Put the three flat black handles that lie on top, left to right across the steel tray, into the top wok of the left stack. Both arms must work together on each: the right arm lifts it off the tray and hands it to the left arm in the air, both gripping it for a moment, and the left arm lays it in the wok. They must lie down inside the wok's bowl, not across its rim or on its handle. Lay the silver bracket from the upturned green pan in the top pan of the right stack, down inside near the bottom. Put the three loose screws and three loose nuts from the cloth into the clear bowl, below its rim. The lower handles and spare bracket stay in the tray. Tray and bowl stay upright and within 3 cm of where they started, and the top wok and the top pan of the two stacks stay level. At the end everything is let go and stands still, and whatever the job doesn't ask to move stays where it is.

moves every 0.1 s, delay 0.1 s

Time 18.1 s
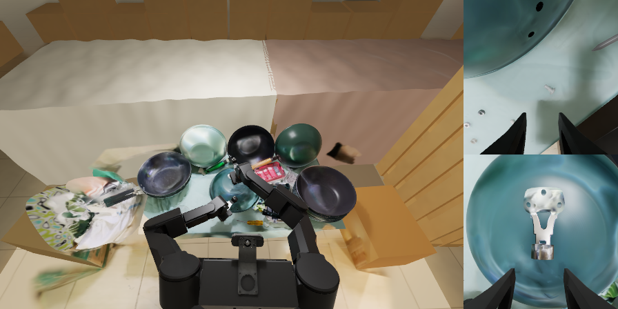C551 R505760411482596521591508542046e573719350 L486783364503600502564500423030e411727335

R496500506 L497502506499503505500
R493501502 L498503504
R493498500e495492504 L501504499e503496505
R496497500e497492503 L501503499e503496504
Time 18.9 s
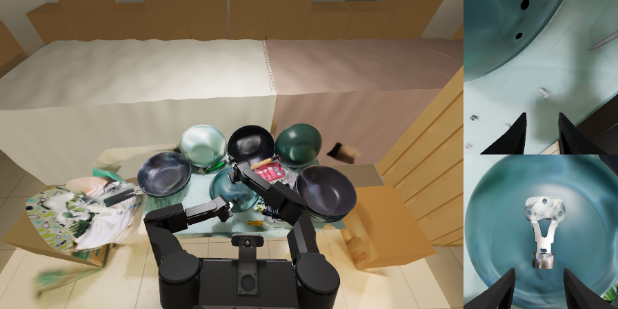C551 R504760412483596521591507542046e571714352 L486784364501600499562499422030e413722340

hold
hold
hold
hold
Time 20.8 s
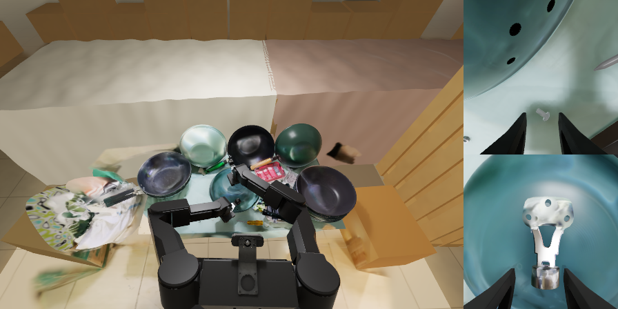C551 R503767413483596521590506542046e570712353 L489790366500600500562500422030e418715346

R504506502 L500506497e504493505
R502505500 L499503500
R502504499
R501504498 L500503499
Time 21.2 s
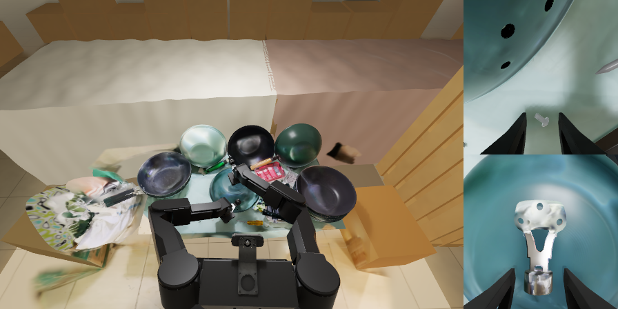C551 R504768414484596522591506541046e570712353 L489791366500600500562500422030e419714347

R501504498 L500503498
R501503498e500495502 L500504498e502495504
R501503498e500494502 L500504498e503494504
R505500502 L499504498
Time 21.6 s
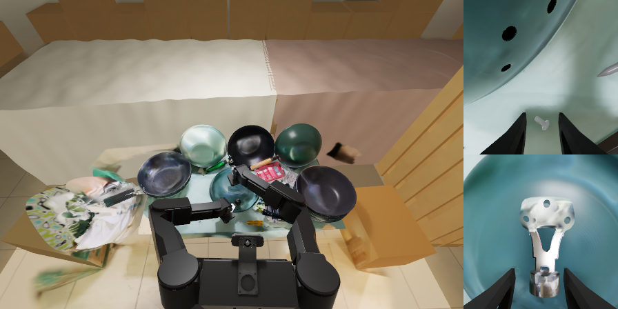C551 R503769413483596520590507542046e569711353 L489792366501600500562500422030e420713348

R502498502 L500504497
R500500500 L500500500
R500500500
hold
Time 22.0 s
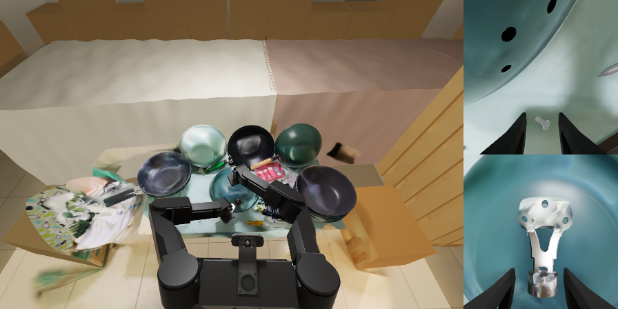C551 R503769413484596521591506542046e569711354 L489792366500600500562500422030e420712348

hold
hold
hold
hold
hold
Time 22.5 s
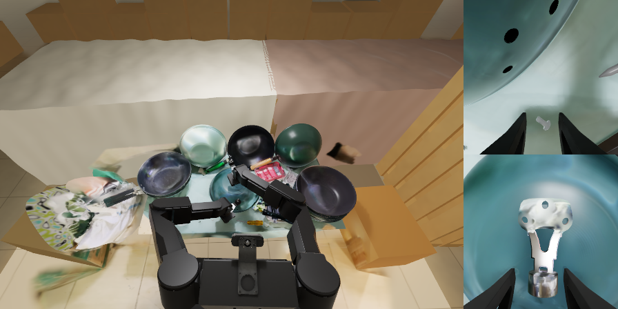C551 R503769413483596521591506542046e569710354 L489792366500600500562500422030e420712349

hold
R501500500500500500460 L500500500501500500469
R501500500500500500460 L500500500501500500469
R501500500500500500470 L500501498500501500484
R501500501500500500476 L501500498500501500489
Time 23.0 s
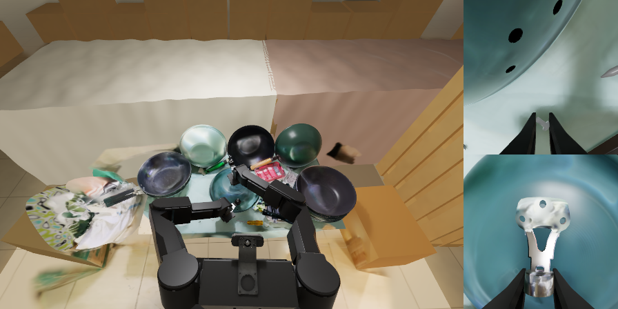C551 R503769413483596521591506542025e569710354 L489792366500600500563500422012e420712349

R501500501500500500476 L501500499500501500489
R501500500500500500476 L500500499500500500488
R503484500 L500492499
R506468500 L500484499
R515464500502497500490 L496477501
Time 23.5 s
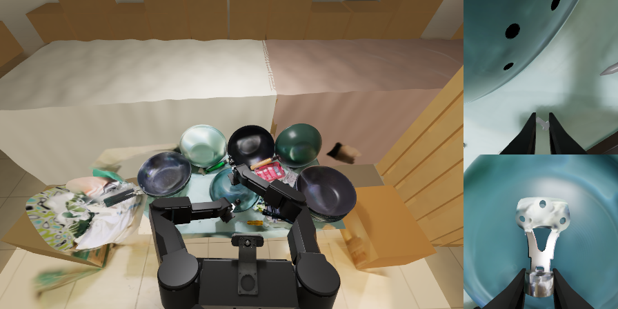C551 R504766413485597520591506541025e571709354 L489791366499600499562500422012e420711349

R522472497502495501490 L491476502
R530486493500495501490 L483482503
R533491493500496501490 L481487502e483481496
R531489493500496501490e535487494 L481489501e484482496
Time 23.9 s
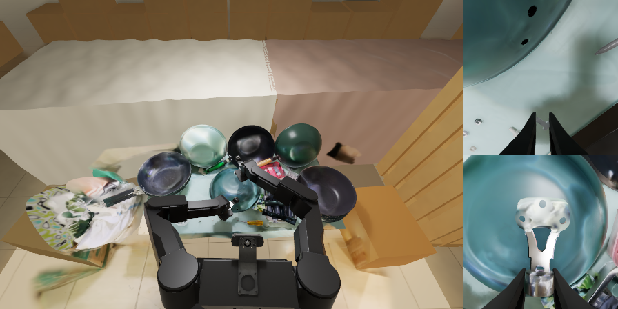C551 R515757412485597520589505546025e583704353 L485785366500600500562500422012e416707348

R528487492500495501490e533484493 L480489503
R532485496503494499490 L480493500
R531488493501495500490 L480494499
R532491492500496500490 L480492500
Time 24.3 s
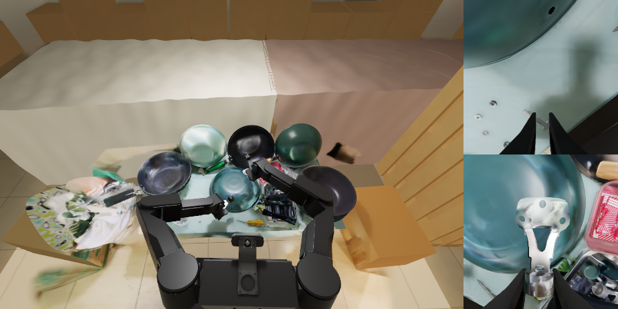C551 R529752410482596520586505551025e596699349 L478782366500600500562500421012e410702346

R530489493500495501490 L480491501
R531487494500495501490e528482488 L481492500
R532486496501496501490e527480487 L481492500
R535485497502496498490 L481492500e486485492
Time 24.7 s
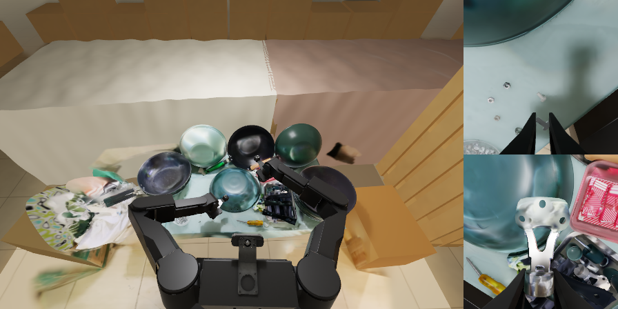C551 R542749406480596518582507556025e608695343 L471780366500600500562500421012e404699343

R532491493500496500490 L480491501e486484491
R531493492500495500490 L479491502
R532490494500496500490 L480493500
R533488495500497500490 L480493499
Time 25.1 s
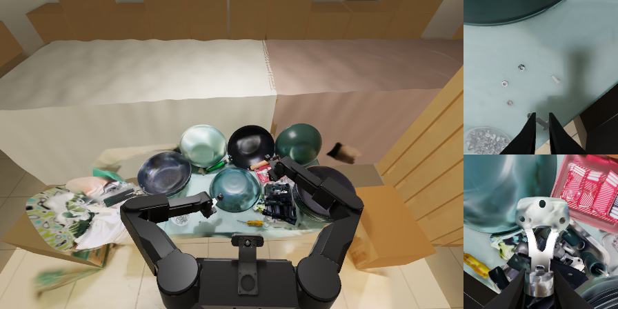C551 R556745404480597517579506561025e617690337 L464778367500600500562500421012e399695340

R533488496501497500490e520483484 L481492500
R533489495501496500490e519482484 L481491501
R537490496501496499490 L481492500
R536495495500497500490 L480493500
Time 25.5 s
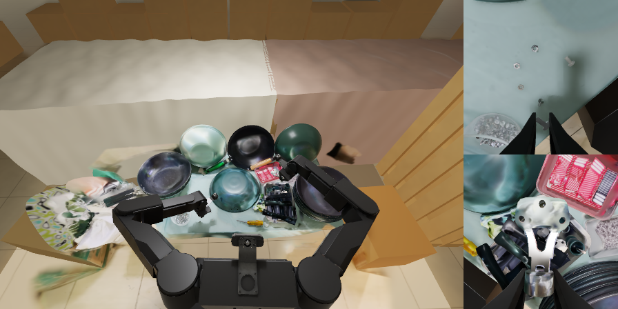C551 R569740401478596516574505567025e625685330 L457776367500600500562500421012e395692336

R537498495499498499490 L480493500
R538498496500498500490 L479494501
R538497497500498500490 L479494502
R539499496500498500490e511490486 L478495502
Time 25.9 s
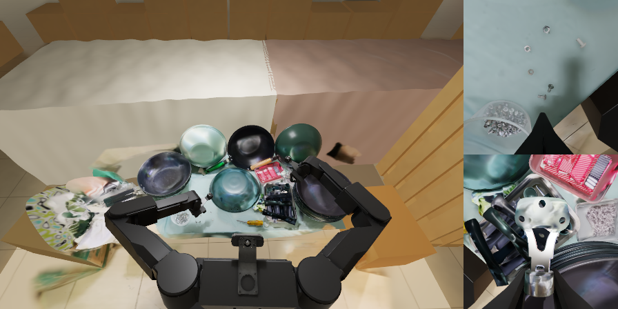C551 R582739397477596514569506572025e631682323 L450774366500600500561500420000e390689331

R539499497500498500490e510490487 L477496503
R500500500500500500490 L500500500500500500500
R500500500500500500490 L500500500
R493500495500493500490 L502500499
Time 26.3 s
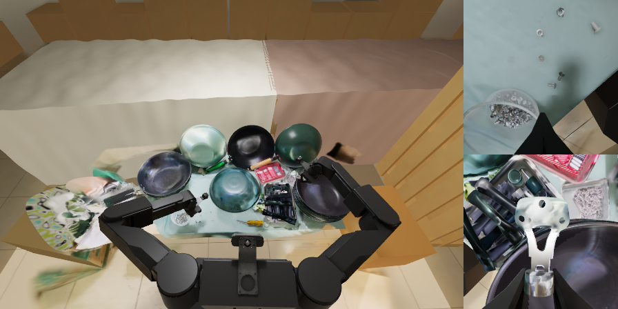C551 R593738396477596515569505572025e634680318 L446773367500600500561500421000e388688328

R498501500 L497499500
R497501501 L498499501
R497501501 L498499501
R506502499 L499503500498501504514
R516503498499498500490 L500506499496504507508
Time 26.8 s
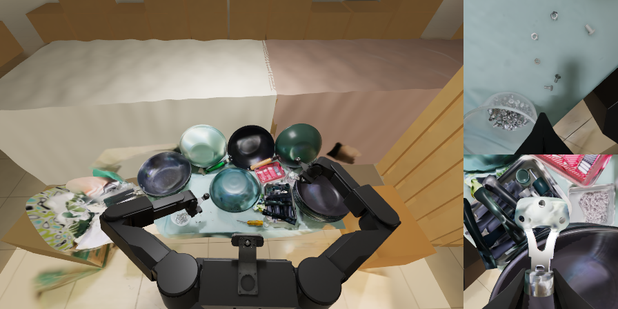C551 R591738395476596514565506575025e634680318 L446774366499600499560499420001e389688330

R529504497499498499490 L504510500495506509510
R540505498 L504511502495507511500
R542506496499500499490 L503512502494507512511
R540508495500498499490 L502512502494507512509e528498527
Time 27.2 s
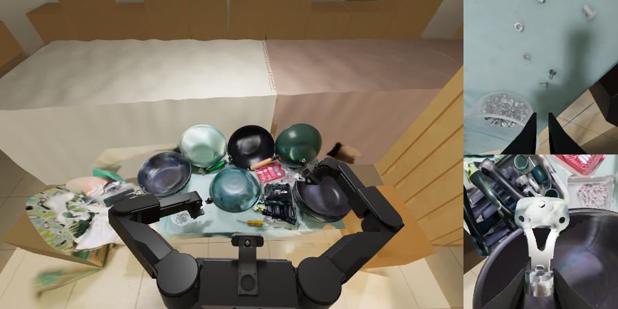C551 R600739393475596512561506579025e636679316 L447778363485598490553500415013e395690336

R538513495500499499490 L502512503494507512512e530495528
R537518493498499500490 L500509503494507513509
R534525494498500500490 L500512502495506510509
R532534493497502499490 L499514501496504508505
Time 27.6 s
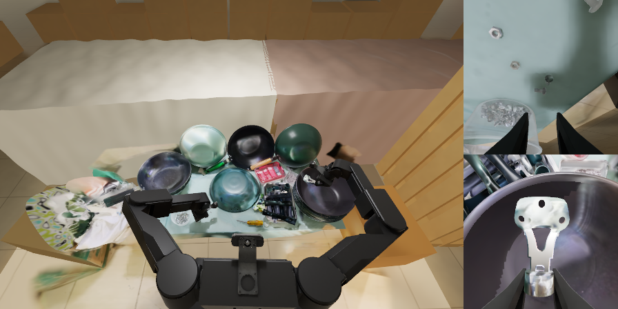C551 R613740391475596513556504583025e637679314 L448783363467593485543500410027e405690345

R524539491497502499490 L494517499498501505500
R519539494497502499490 L493521496e506507503
R511537494497501501490 L492517493e503506501
R508533497 L494509497
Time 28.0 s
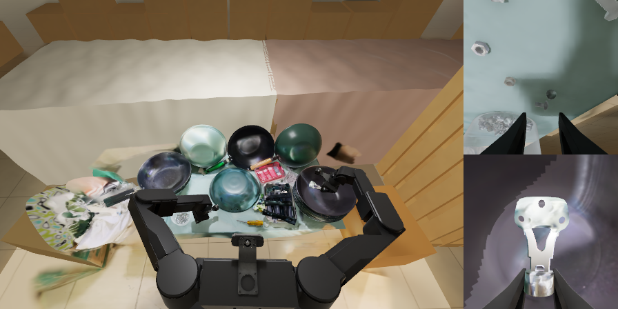C551 R623753389476596512557504582025e637683314 L446788363462591484540500408030e410692348

R500529498 L499506499
R497520499 L500506499
R497518498 L500505498
R498518499 L500505498
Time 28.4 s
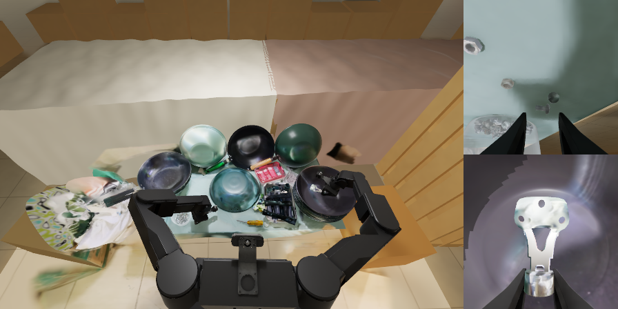C551 R625759389476596512558504582025e636686315 L445789362462591483541500409030e410692348

R498521497 L500504499
R497519497 L500505499
R496517497 L500505499
R497516498 L500505499
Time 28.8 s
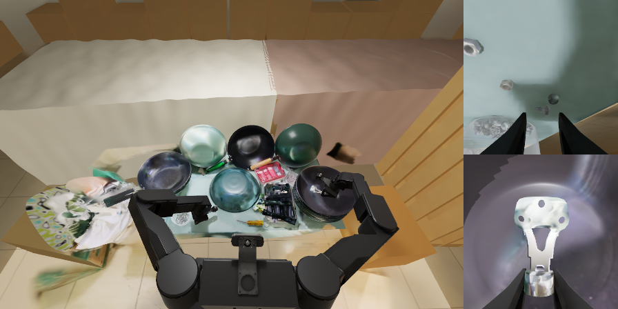C551 R627763388476596512558504582025e635688316 L445790362462591483541500409030e410693348

R497517497 L500504499
R496517497 L500504499
R496514497 L500504498
R495511497 L500504498
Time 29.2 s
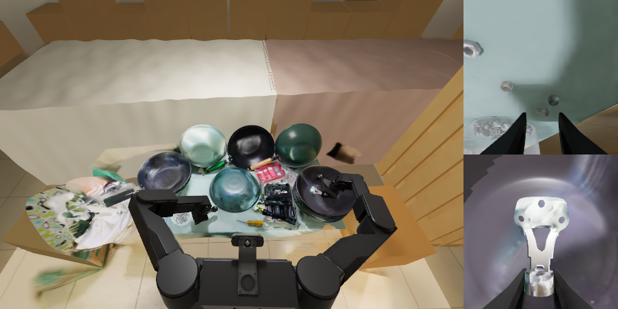C551 R627765388476596512558504581025e635689317 L445790362462591483541500409030e410693348

R494510498 L500503499
R494510498
R494510498
R494510498
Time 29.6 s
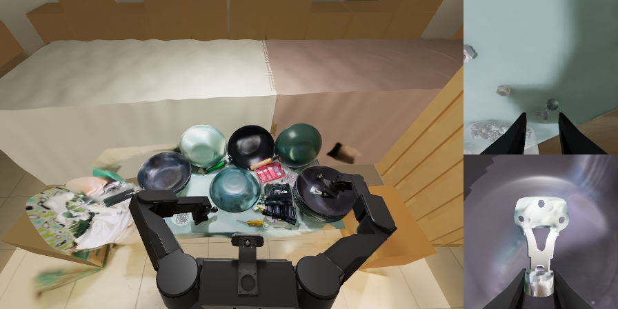C551 R627766388476596512558504581025e635689317 L445791362461591483541500409030e410693348

R495507498
R499503499
hold
hold
